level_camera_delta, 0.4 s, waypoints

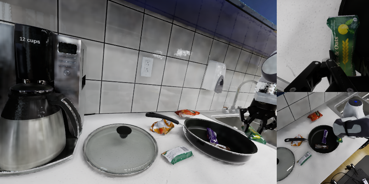R 534 200 446, -2 100 2, -86 -3 51, 38. Camera 297, 3 20 98, 99 -14 0

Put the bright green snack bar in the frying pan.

R442501506498489497462
